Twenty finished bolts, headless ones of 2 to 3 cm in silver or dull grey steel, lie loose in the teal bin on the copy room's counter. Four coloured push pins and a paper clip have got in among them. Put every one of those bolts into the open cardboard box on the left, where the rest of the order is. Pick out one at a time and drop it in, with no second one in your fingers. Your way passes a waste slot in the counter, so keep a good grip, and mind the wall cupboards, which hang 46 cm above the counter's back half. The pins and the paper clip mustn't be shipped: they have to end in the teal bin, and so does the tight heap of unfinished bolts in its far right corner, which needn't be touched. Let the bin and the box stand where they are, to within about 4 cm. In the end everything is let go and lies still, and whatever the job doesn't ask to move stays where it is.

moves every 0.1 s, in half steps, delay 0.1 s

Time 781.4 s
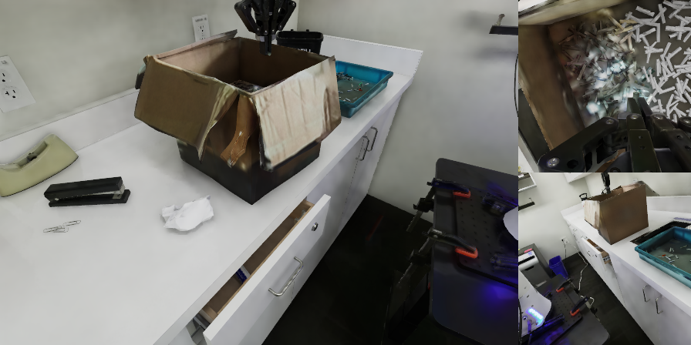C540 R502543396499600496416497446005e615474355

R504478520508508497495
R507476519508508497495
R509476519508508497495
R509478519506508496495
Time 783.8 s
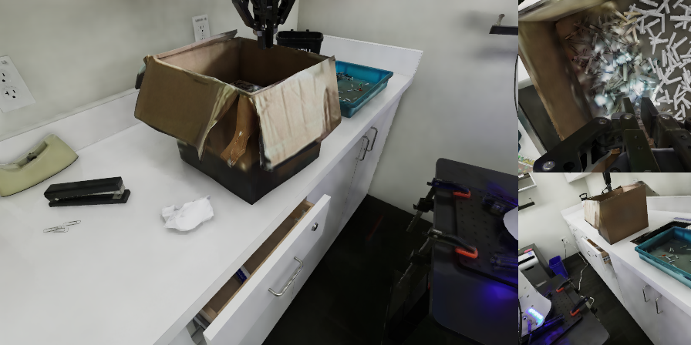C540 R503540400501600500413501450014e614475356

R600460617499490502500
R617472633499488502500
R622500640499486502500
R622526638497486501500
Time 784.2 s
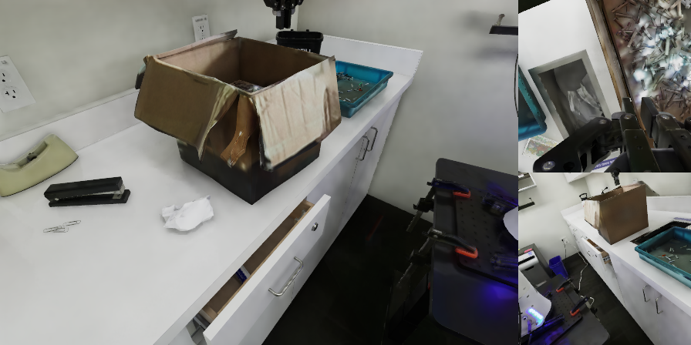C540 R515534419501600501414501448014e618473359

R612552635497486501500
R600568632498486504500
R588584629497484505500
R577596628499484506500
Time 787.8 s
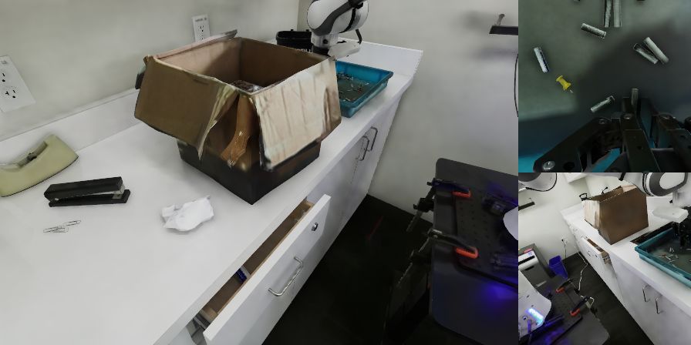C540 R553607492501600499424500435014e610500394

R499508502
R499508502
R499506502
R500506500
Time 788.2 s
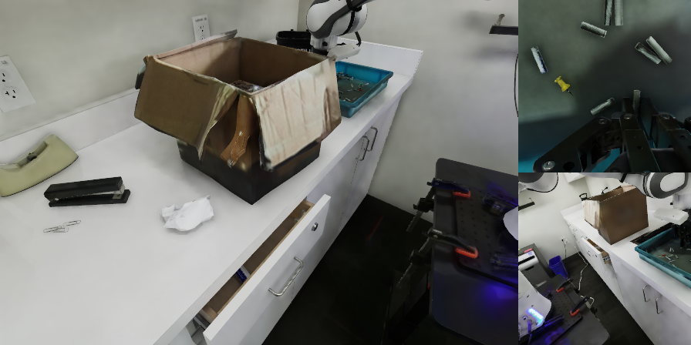C540 R553608492501600499424500435014e610501394

R500508500502500501486
R500508500502500501486
R500508500500500500488
R503508499500500500495
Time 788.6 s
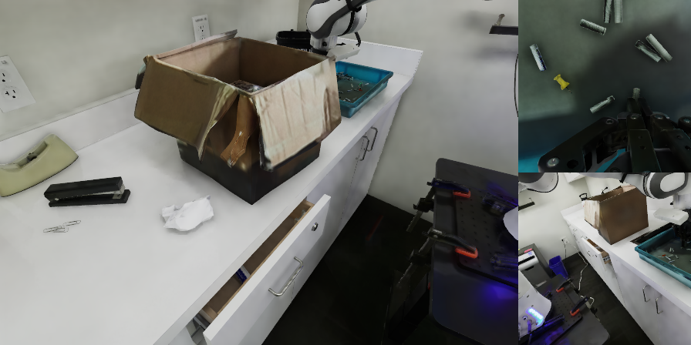C540 R553608492500600500424500435005e610501394

R504492495500500500495
R505476494500500500495
R504438482
R503398470
R499354445
R499328420
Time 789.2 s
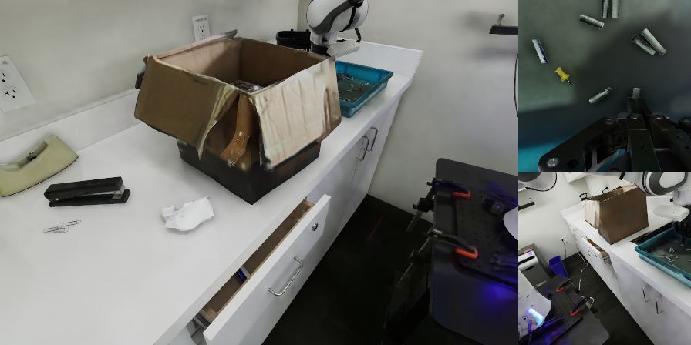C540 R551603492498600501425499434005e611499393

R499320396498500495495
R500326381497502492495
R497342369497504492495
R495354363498506490495
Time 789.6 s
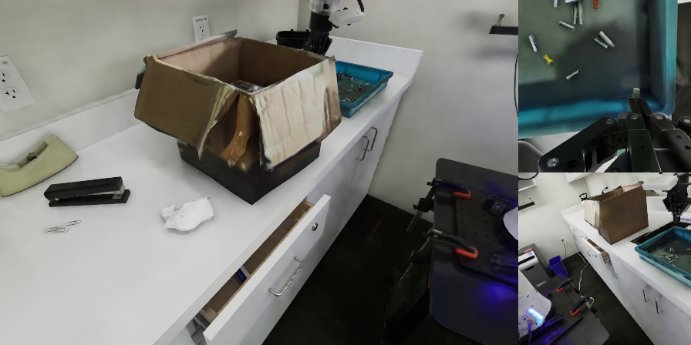C540 R545578482497600500427498432005e615488384

R492366360500506491495
R488374358500508491495
R483384356499508493495
R479390354499508493495
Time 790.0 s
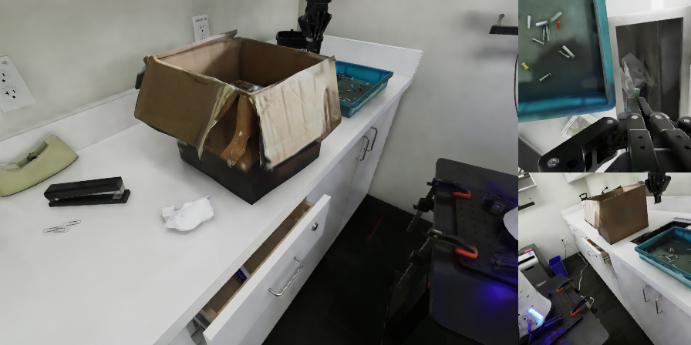C540 R538558464497600500427498432005e619478374

R473402353500506491495
R468410351502506492495
R460422349502508492495
R452432350502508492495
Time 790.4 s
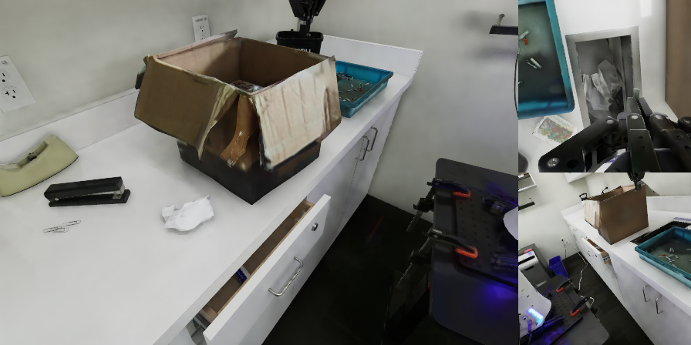C540 R528543443497600499427497432005e622473366

R446446354502508492495
R440458358504508491495
R436480367504508491495
R433498374506508492495
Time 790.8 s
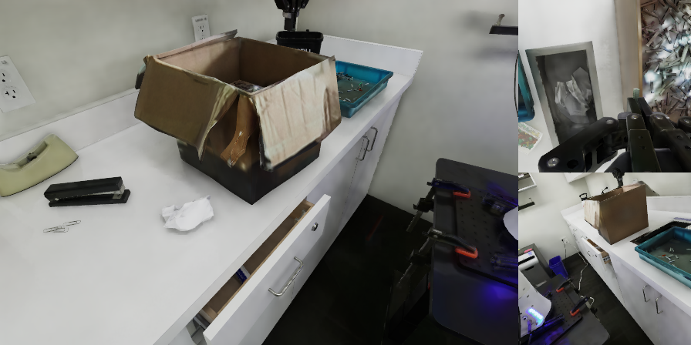C540 R515536419497600497427496432005e621472360

R440516397506508492495
R447530420506508492495
R461530451506508492495
R472526476507508494495
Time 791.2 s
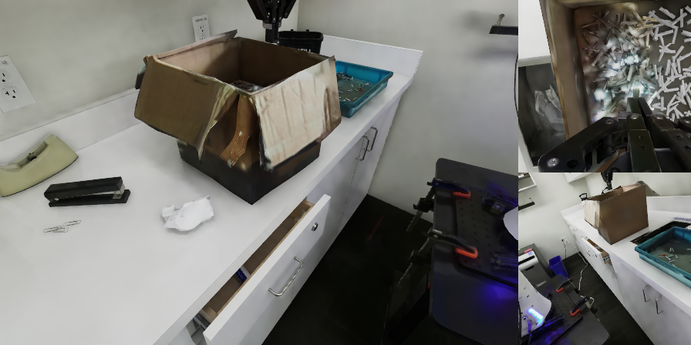C540 R505539400498600497427496432005e617473356

R485512495509508495495
R496502505508508497495
R502494510508508497495
R507490510508508497495
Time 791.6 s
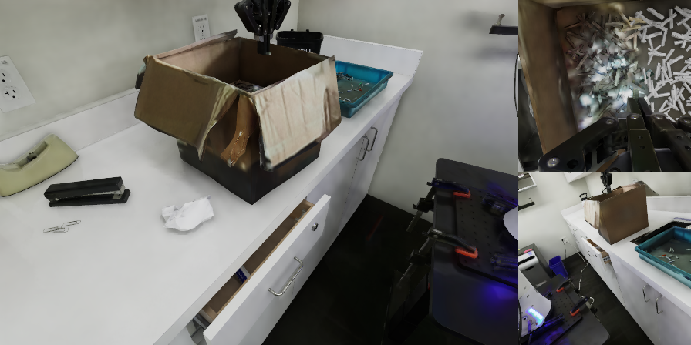C540 R501542397499600497427497432005e614475356

R507490510508508497495
R507492510506508496495
R506494505506506496495
R506496501503504497495
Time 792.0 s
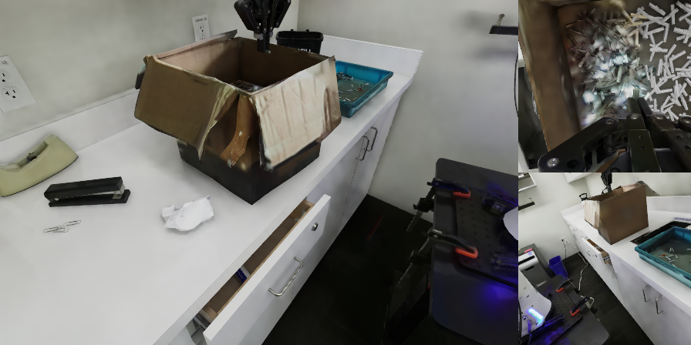C540 R501542398499600499425498433005e614475356

R507498499
R507498499
R507498499
R506498501
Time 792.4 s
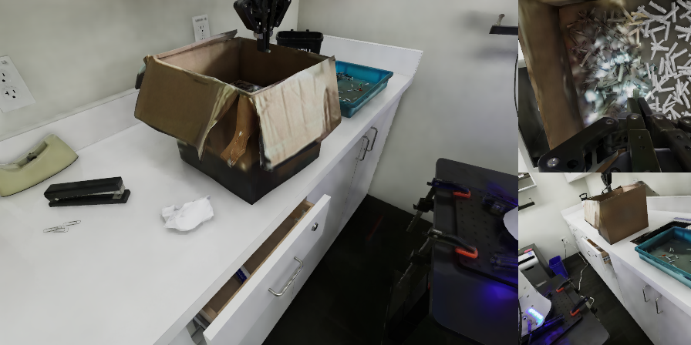C540 R501541398500600500425500434005e614475355

R504498500
hold
hold
hold
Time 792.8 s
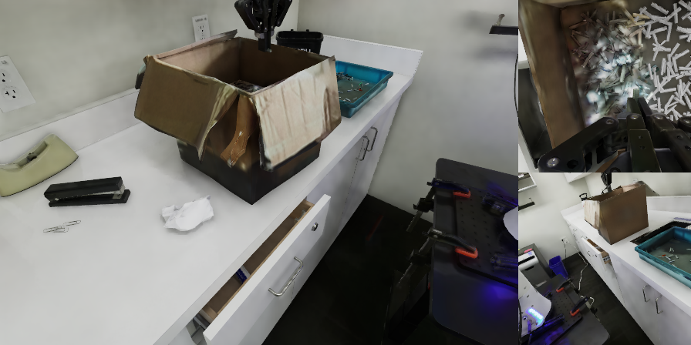C540 R502541399500600500424500435005e614475355

hold
R503498499500500500515
R503498499500500500515
R511490509500506500515
R521482521500512500505
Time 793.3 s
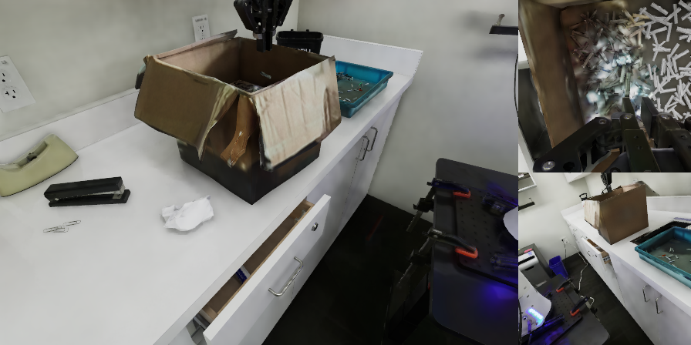C540 R502541399500600500424500435017e614475355

R545470551500520500500
R567460575500524500500
R588466605497530501500
R605474626497534501500
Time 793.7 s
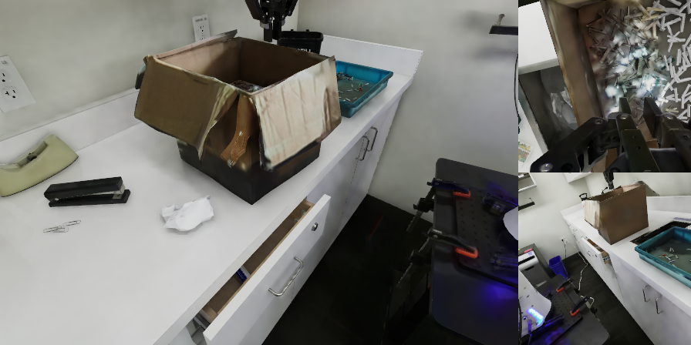C540 R507537407501600501419501442020e617474357

R612498635497536501500
R612518633497538501500
R606542628497538503500
R596556626497540503500
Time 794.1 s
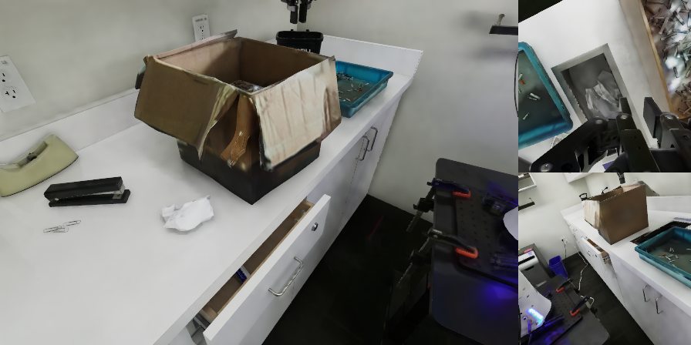C540 R524534429502600501410502457020e622472361

R585572625497542505500
R578582626497542507500
R567594626498542508500
R560606627499542506500
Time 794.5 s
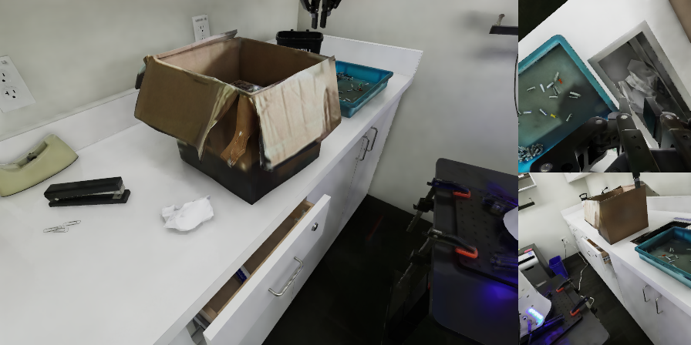C540 R540542450503600501403503477020e624472366

R554618626499542506500
R548624626499542506500
R541634625499540506500
R538640623499540506500
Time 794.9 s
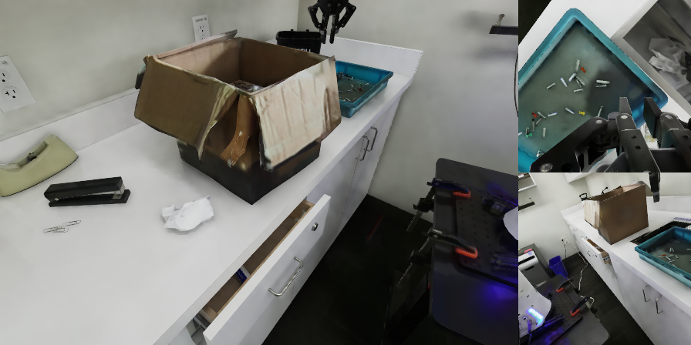C540 R552557469503600500400503497020e622476373

R529646619500536504500
R523650617500534504500
R510650606502530505500
R502650596502528505500
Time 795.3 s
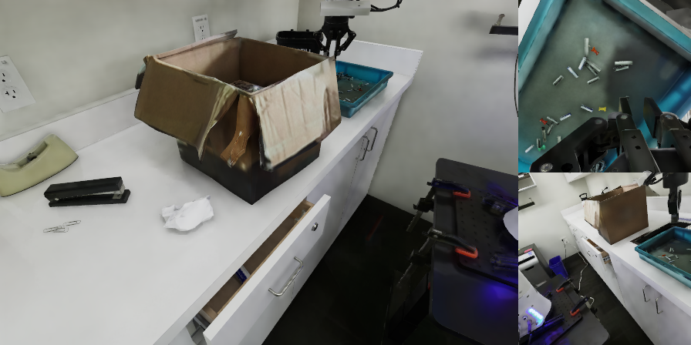C540 R560578484502600499401502514020e617485382

R492634575502518505500
R486618560502512505500
R480590544502506505500
R477568531502504505500
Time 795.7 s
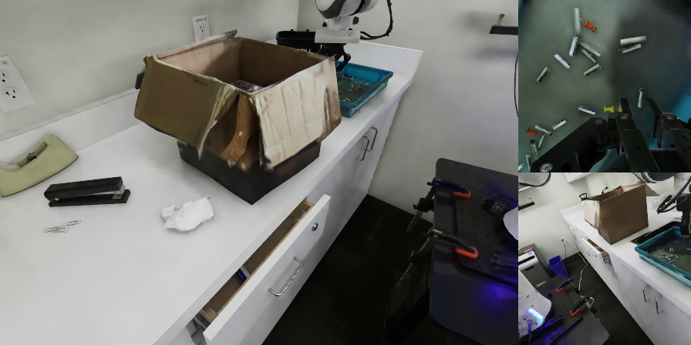C540 R562597493503600499403503522020e612495390

R478542523501504507500
R481524518501504507500
R484514515500504509500
R485512513500504509500
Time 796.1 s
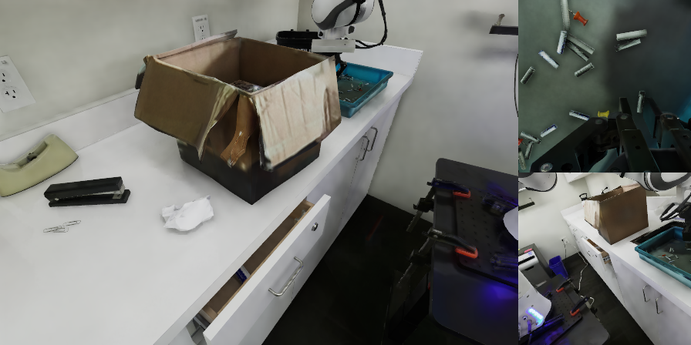C540 R561602495504600500403504522020e610499392

R488512512500504509500
R489514510500504509500
R491514509499504506500
R494510508
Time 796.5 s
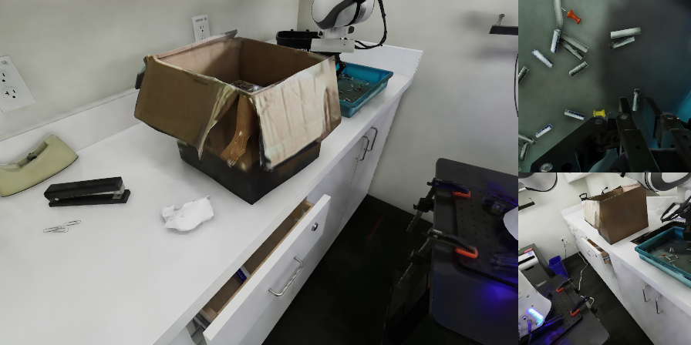C540 R560603496501600500403501524020e610500393

R496506505
R497502503
hold
hold
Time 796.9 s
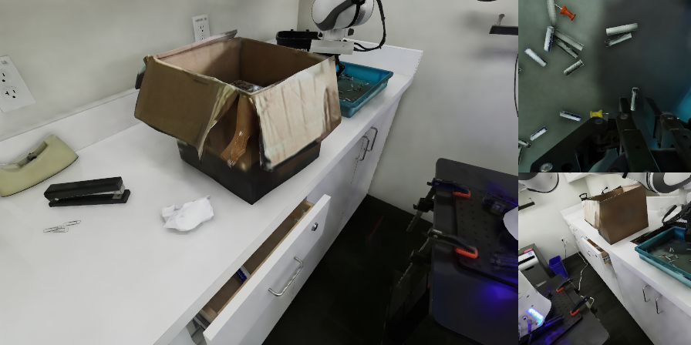C540 R560604497500600499403500524020e610501394

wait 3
R501510498
R500520500
R500524500
R497524501
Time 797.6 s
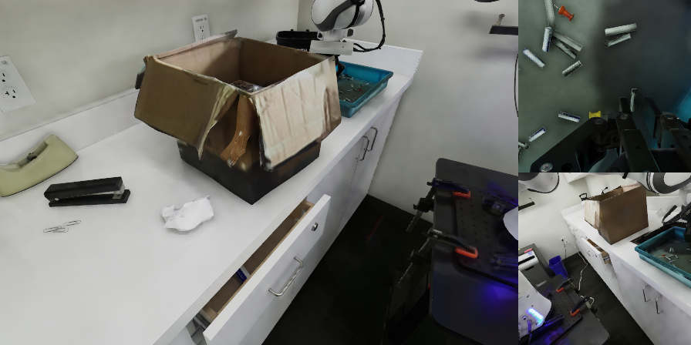C540 R559605497500600499403500524020e610501394

R497520501
R497514503
R498510504
R498510504
